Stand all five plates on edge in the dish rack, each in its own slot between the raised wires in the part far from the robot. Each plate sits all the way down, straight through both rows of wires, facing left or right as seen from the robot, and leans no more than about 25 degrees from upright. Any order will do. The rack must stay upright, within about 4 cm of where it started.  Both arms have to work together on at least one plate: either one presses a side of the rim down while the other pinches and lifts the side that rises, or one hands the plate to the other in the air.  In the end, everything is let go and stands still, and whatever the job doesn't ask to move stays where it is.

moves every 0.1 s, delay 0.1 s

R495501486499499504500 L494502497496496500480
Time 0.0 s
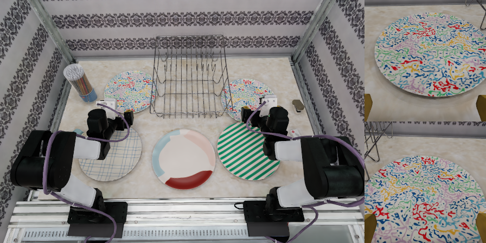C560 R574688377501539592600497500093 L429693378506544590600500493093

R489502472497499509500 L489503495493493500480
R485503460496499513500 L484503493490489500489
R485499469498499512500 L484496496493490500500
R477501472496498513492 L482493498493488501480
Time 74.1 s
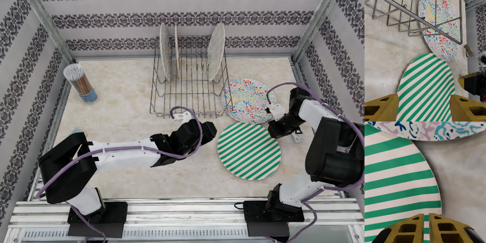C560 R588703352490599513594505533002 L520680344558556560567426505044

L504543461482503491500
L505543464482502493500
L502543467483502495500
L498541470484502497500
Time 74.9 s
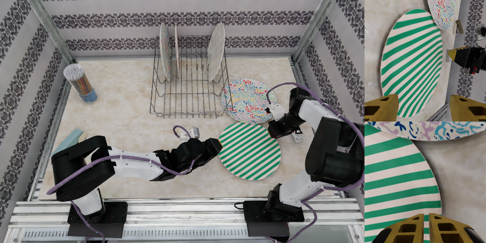C560 R588703352490599513594505533002 L528688330574549546548413516044

L489536480490501505500
L488535481490501506500
L488534482490501506500
L487535482490501506500
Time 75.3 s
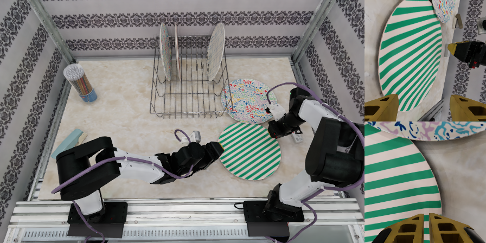C560 R588703352490599513594505533002 L530689328577547543544412518044

L486535483491500507500
L485534485492500508500
L484532487493500509500
L483531490493500509500
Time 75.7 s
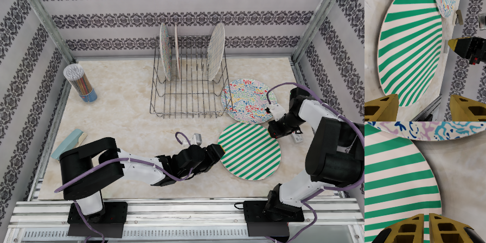C560 R588703352490599513594505533002 L531690326578546542542411520044

L482532490493500510500
L482533490493500510500
L484529491494500509500
L489522493496500508500
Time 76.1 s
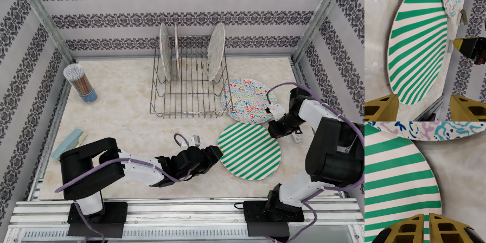C560 R588703352490599513594505533002 L529694324577549540544413522044

L493514496497500506500
L496508498498500504500
L497504499
L499501500
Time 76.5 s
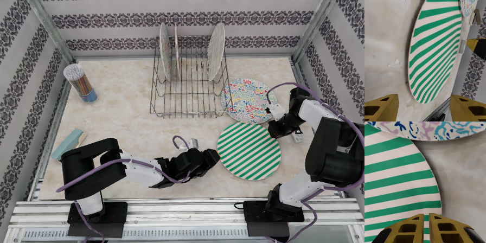C560 R588703352490599513594505533002 L527698323574555538549416525044

hold
L501498501
L501497501
L501497501
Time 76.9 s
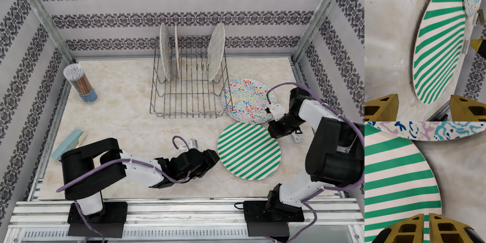C560 R588703352490599513594505533002 L526699323574556538550417526044

L501497501
L501497501
L501497501
L501497501
L501497501
L501498501
L501498501
L501498501
L501498501
L501498501
R501509500500500500496 L505499501501500498500
R502517500 L509501501502500497500
R501517499 L508501501502500497500
R501518498 L511502501502500496500
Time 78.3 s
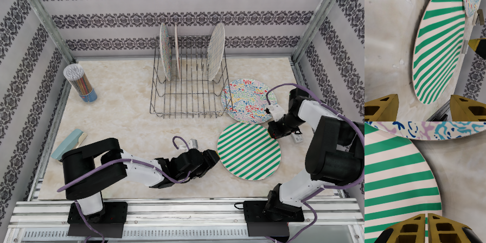C560 R588705351490599512594505533000 L527699323574556538549417526044

R502516500500500500500 L514499501503500495500
R502513500 L514498501502500495500
R501513497498500500500 L514497502503500495500
R501512494498500500500 L514495503503499495500
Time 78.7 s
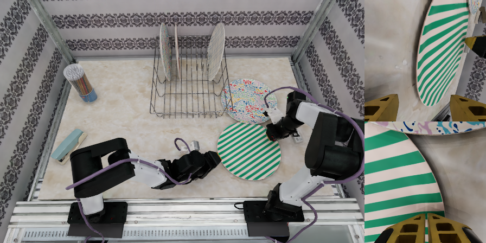C560 R588709351490599511594506533000 L528702322575555538549416525044

R501512493497500500500 L513496503503499495500
R500512492496500500500 L512496503503499496500
R500514490495500501500 L511497504503499496500
R500516488494500501500 L511497504503499496500
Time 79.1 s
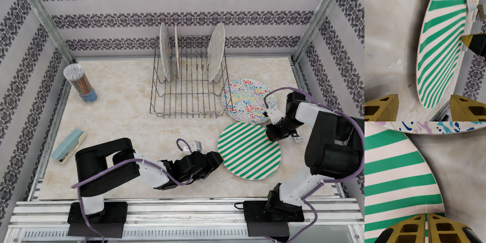C560 R588710351490599511594506533000 L531702322576553538547415524044

R500517486493500501500 L511497503503499496500
R500515487494500500500 L509497503502499497500
R500515487494500500500 L508496503502498497500
R500515487494500500500 L507495503502498497500
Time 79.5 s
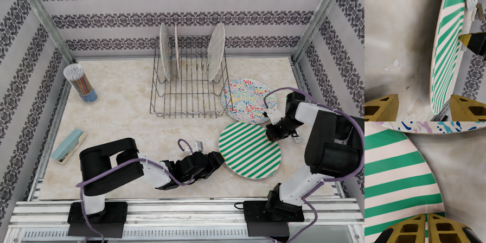C560 R588710351490599511594506533000 L532702323577552538546414523045

R500515486494500500500 L506496503502498497500
R500515486493500501500 L505497503502498498500
R500515486493500501500 L504497503502498498500
R500515486494500500500 L503498503502498498500
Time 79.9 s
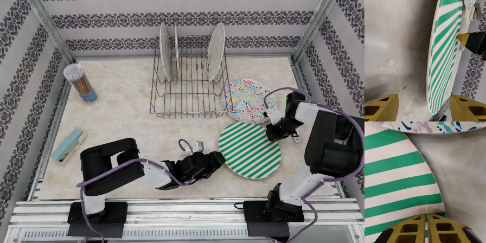C560 R588710351490599511594506533000 L533702323577550538545414523045

R500515487494500500500 L502498503
R500515487494500500500 L501499502
R500515486494500501500 L501499501
R500515486494500501500
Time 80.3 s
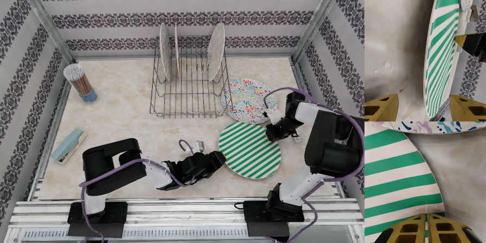C560 R588710351490599511594506533000 L534702323578549540543413522045

R500515486493500500500
R500515486493500500500
R500515486494500500500
R500515487494500500500 L509504504
R500515487494500500500 L519508509500501501500
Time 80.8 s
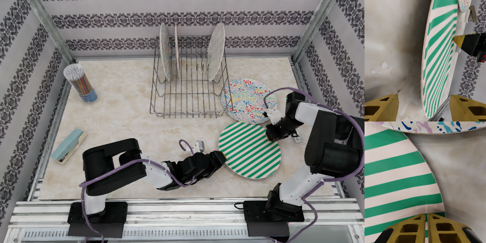C560 R588710351490599511594506533000 L534701323578548540543412522045

R500515487494500500500 L529508515500501500495
R500515486493500501500 L530507518500501500495
R500515486494500501500 L522504513501501499482
R500515487494500500500 L513504510501501498484
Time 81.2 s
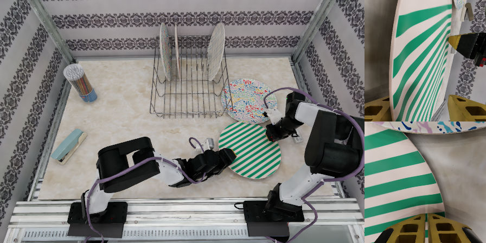C560 R588710351490599511594506533000 L545702327579545541540411521037

R500509492497500500500 L504504507502501498475
R501503496499500500500 L502498506503501495482
R507491501501500500500 L503491506504501493483
R512480506502500500500 L502490505504501494491
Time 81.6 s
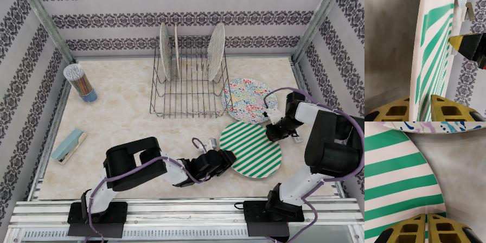C560 R588710352490599511594506533000 L547703328581542541537409520008

R524470513503501501514 L497491496503501497494
R531463518502502501505 L492496488501501501500
R520471514502507503500 L483486485502501499500
R503485505501511507500 L473475484502500498500
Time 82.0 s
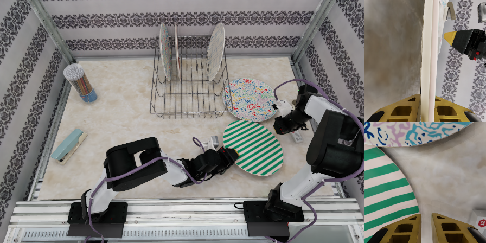C560 R597702358493598517596502529004 L549698328584533543529406517004

R490498495498511509506 L473471487502500498497
R487499495500514510508 L471464492503500497497
R485498497501516511508 L470457495503500496497
R484498498502518511500 L466450496504500495497
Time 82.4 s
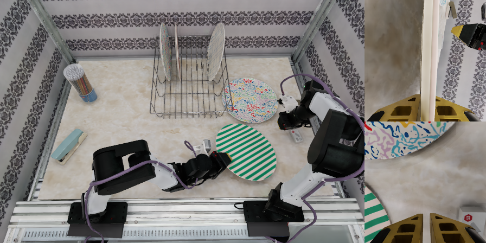C560 R598700359491598518598505519005 L540696323583536542531407518004

R487495501504513509500 L477454499504501494497
R489492504506513508500 L482451497507503495497
R490489507507514507500 L482451496509505497497
R489489508508516508500 L477448493511507500498
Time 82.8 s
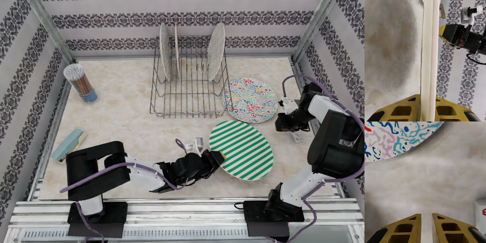C560 R595701357488598518599512504007 L533686321584533543529406516004

R490489508508513507500 L482453495510507499498
R489490508508514507508 L484453495512507500498
R488490509508514507508 L483456495513506504498
R487490509509516508500 L481453494515506506498
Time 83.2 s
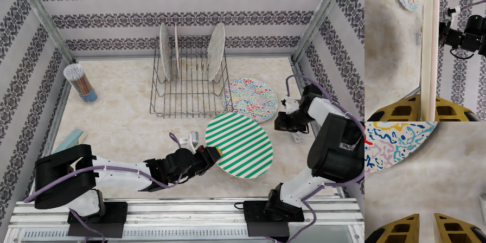C560 R594701357487596523598516488015 L528673320585531543532405506004

R488490509508512507500 L485455496513506504498
R486489510509514508505 L488450501515503504498
R485488510509516508500 L488446506516500507498
R484489509509515508500 L487447508516498507498
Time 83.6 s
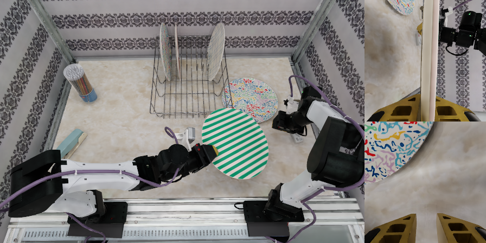C560 R593701358487595528595520476018 L524665319584533543539408496004

R483488509510518509500 L484443516518493508498
R482488510511521510500 L482445523520489511498
R485489509510517509500 L484458520516491509498
R484488510510518509508 L481459523516489510498
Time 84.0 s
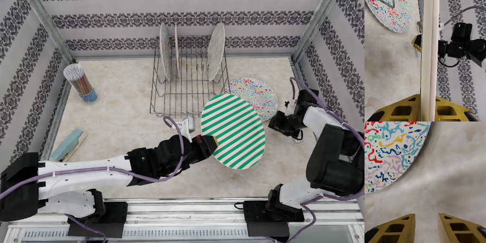C560 R589700357487593534588527460019 L522653324578535552548413486003

R483488510511520509508 L479458526516488512498
R484489508510515508500 L482460522513490509498
R485488508510517508500 L482456526514489509498
R487488509510519508500 L479460531514488513498
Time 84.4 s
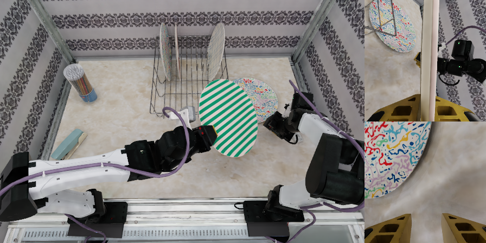C560 R585700357487591540578534448026 L520645329569537562559421481003

R488489508509516506500 L480469528512489512498
R488489507510518506508 L480469532512488514498
R489490507510520506508 L479471534512488517498
R491491506509517505500 L481475530510489515498
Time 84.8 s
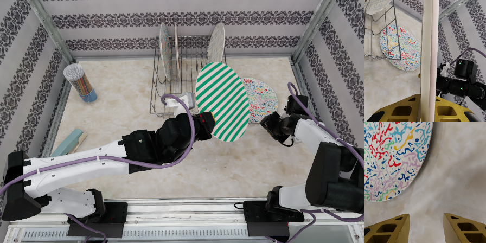C560 R580699357487588546566542438031 L517636337559537572569430480003

R491490506510519506500 L479472533511488515498
R491489506511522506500 L477472535511487518498
R492490505510518505500 L481476529510489515498
R492489506511520505500 L479477531510488517498
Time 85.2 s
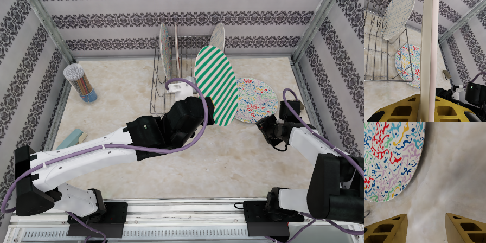C560 R575700355489586550552548429033 L515630346546539580580443482003

R493490507511522506500 L477480533510487520498
R490491503511525507500 L478480539510486523498
R490490503512527508500 L476483541510484524498
R491490503513528509500 L475491537510484526498
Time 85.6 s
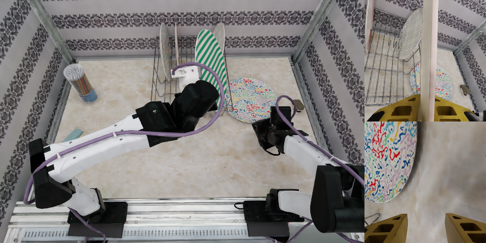C560 R571700354494583555536553423033 L513627356531538587590458487003

R492490503513529509500 L475498534509484527498
R493491503513530509500 L474509529508484528498
R493491502514531509500 L474516527507484528498
R496493507513530509500 L475519520507485525498
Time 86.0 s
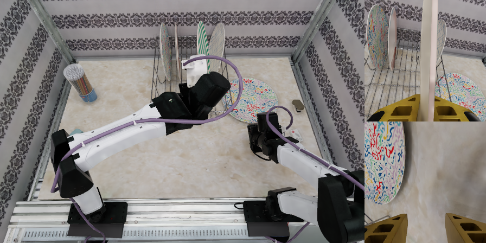C560 R565701352501580560514559420033 L511630366511537592598482496003

R499494512513528509500 L476517515506487522498
R504493515512522506500 L479508509506489515498
R505497518509515504500 L481500507505492509498
R506496521508509502500 L484495505505493505498
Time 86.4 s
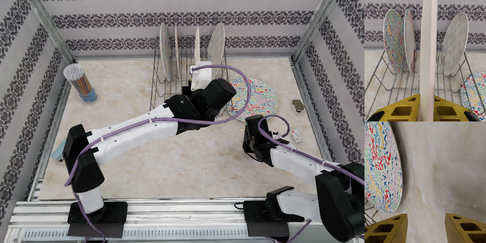C560 R564702353509577563493564423033 L509638369497535594600501503003

R505497523507506501500 L485493505504494503498
R504493524508504500500 L486494504503495503498
R504489526509504501500 L487495504503495503498
R503487526509503501500 L487495504503495503498
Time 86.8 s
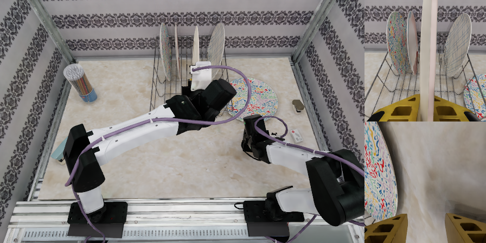C560 R565706355512578562490563423033 L508637370495534594600503505003

R503487525509502501500 L488496504503496502498
R502488524508502501500 L491497502502497502498
R501489523507501500500 L495497500
R500488520507500500500 L498494499
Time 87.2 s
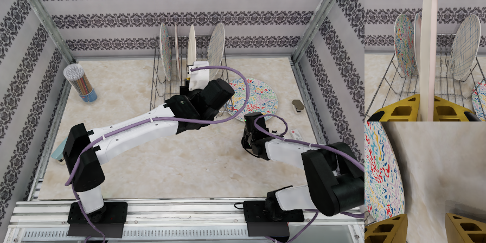C560 R566706358513577563488564424033 L505638371490532594599506508003

R500487517507500500500 L499494499
R500487514506500500500 L500495499
R500488513506500500500 L500495499
R500488513506500500500 L500495499
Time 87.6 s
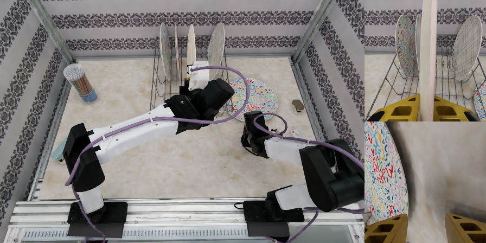C560 R565706360513576564487565425033 L505638371489531594599507509003

R500489512506500500500 L500495499
R500490511505500500500 L500495499
R500493508504500500500 L500496499
R501496504 L500496499
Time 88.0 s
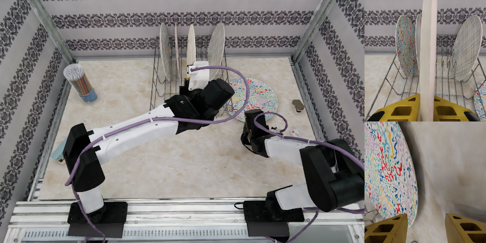C560 R565704362512574566487568427033 L505638371489531594599507509003

R501498501 L500496499
L500496499
L500496499
L500496499
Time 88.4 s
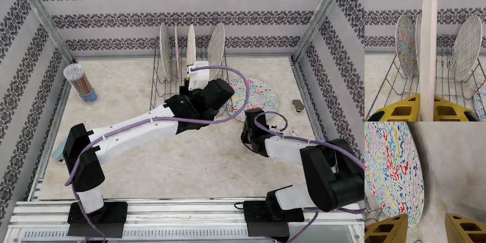C560 R565703363512573568487569429033 L505637371490531594599506509003

L500497499
hold
hold
hold
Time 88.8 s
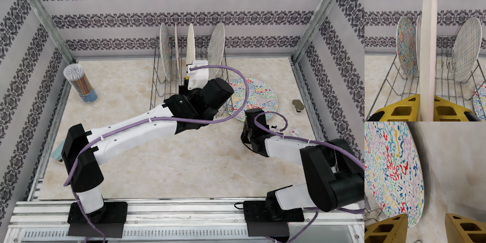C560 R565703363512573568487569429033 L505637371490531595599506509003

hold
R502502506500499500500 L501502515501501498498
R503504513501498500500 L500503530503502497498
R502505520502497500500 L501505543504502496498
R497503518502496501500 L502509537503503498498
R494502519502496502500 L507517538502504499498
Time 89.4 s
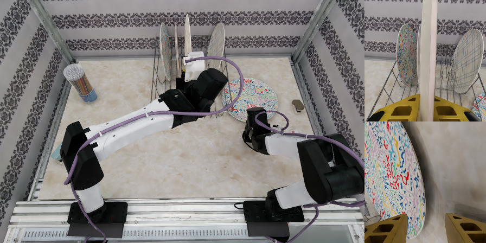C560 R568705365515573567488569428033 L502633379490527596599500511003

R495503519501496503500 L514524541501506500498
R497507520499496503500 L516531548501507500498
R496506515499496503500 L515531541499507501498
R495505517499496503500 L514526542500507500498
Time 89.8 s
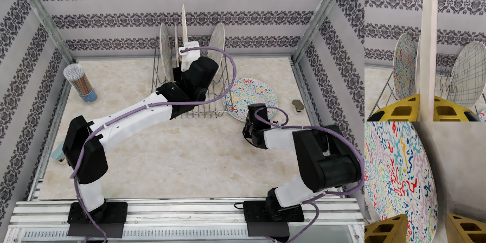C560 R570706371515573567488569428033 L500635391490524597599498511003

R494504520499496503500 L514519543502508498498
R496505524498496503500 L514516550504508496498
R495504519498496503500 L512518542503507497498
R496504521498496502500 L510522542501507498498
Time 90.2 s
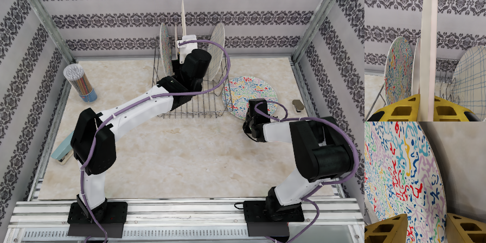C560 R571707377515573567488569428033 L499637403492521597599495509003

R496505524498496502500 L509524542500507499498
R498505530498496502500 L508524548500507499498
R497505523498496503500 L507524540500506500498
R495505513498496503500 L509524528499506500498
